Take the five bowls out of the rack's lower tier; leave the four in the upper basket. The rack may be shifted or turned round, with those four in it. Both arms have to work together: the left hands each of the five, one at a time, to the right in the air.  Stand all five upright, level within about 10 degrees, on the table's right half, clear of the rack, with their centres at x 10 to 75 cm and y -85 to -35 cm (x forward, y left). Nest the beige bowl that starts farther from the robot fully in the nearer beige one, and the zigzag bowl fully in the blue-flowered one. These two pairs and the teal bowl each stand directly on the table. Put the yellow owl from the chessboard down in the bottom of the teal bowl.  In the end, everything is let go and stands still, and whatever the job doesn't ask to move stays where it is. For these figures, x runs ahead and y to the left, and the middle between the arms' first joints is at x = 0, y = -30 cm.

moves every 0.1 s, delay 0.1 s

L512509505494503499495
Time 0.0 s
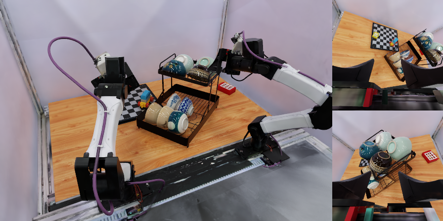C535 R561618503446525580583531546087 L460614454476536590585464537087

L524517509489507498495
L525518510488507498500
L527517509487505497500
L527511508489503497500
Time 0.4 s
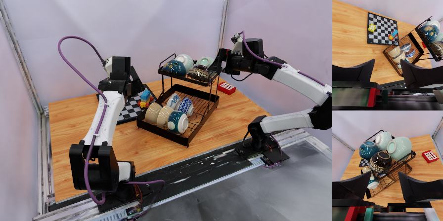C535 R561618503446525580583531546087 L467624458484550585588468535083

L524504506492502497500
L526505507492500497500
L526509507491497497500
L524507506493497497500
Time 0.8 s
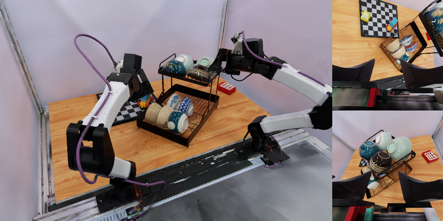C535 R561618503446525580583531546087 L476628460489559580589470534083

L526509506492495497500
L525509506492492497500
L523504507494492498500
L527507507494490498500
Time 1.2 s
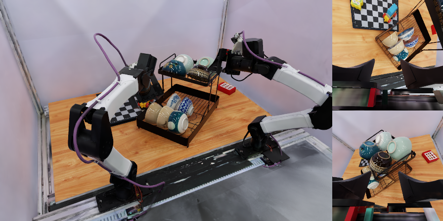C535 R561618503446525580583531546087 L488634462491570571589473537083

L526509506494487498500
L522505505496487498500
L524506505496484499500
L524507504496481499500
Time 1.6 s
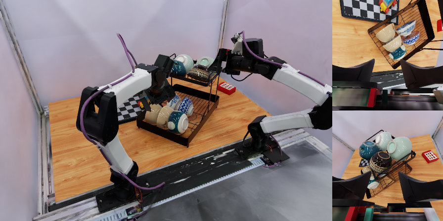C535 R561618503446525580583531546087 L497639464488575565586476544083

L522503504497482500500
L524507503497480500500
L523509502496477501500
L519505501498479502500
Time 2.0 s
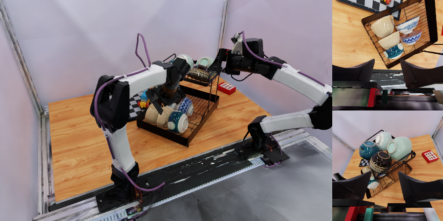C535 R561618503446525580583531546087 L507643465481580557580478557083

L521509501497478502500
L519512499497476503500
L515507500498479503500
L516513500497480504500
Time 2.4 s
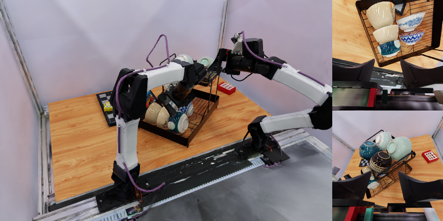C535 R561618503446525580583531546087 L519648467472583549568481571083

L511513498497481504500
L510511500497482504500
L505507498498487504500
L499507497498490505500
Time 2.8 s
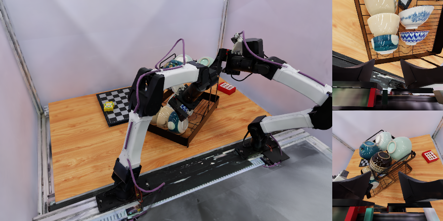C535 R561618503446525580583531546087 L527655469465584541556484581083

L496506496499492504500
L497506498499494504500
L498507498499495504500
L498505498499496504500
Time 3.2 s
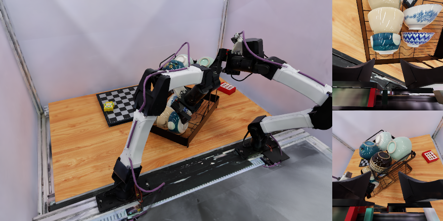C535 R561618503446525580583531546087 L528659470461584537550485585083

L499504498499497503500
L499502497499497503500
L499503497499497503500
L499502497499498503500
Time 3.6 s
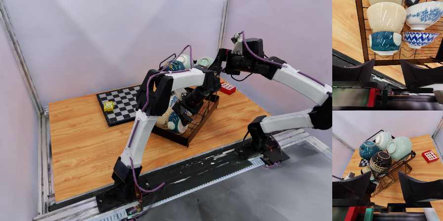C535 R561618503446525580583531546087 L529662471460584535547486587083

L498500496499498503500
L497497496499499503500
L497496496
L497495496
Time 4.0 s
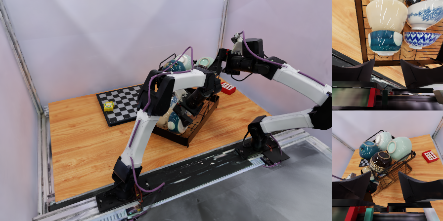C535 R561618503446525580583531546087 L529663471459584535546486588083

L497496495499500503500
L497496496
L496498496
L496499498
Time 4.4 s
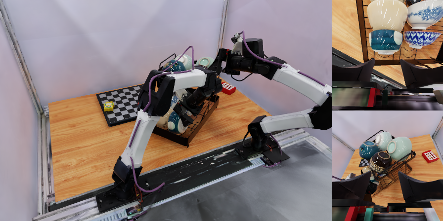C535 R561618503446525580583531546087 L529662470458584534546487588083

L497499500
L498500501
L499500502
L499500502
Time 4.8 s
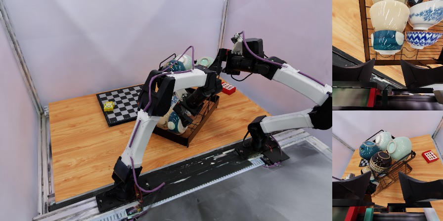C535 R561618503446525580583531546087 L528662469457584533546489588083

L499500502
L499500502
hold
hold
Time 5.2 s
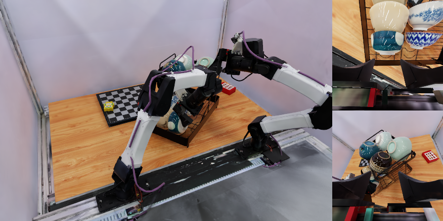C535 R561618503446525580583531546087 L528662469457584534546489588083

hold
hold
L499509503500501498500
L498517504500501497500
L497522504500502497500
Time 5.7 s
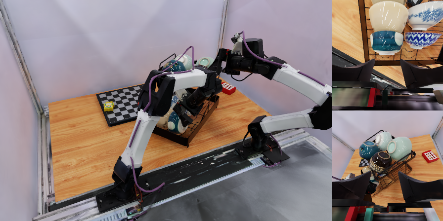C535 R561618503446525580583531546087 L528663470457584534546488588083

L499514503500502496500
L500507506501501495500
L500503507501500495500
L498504506500500496500
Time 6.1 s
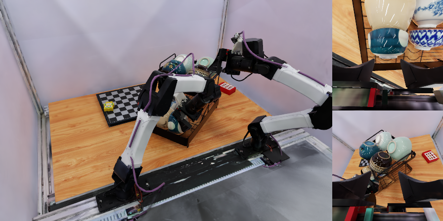C535 R561618503446525580583531546087 L528670470457584534548489587083

L498505504500500496500
L497506503499500497500
L497507502499500497500
L497506502499500497500
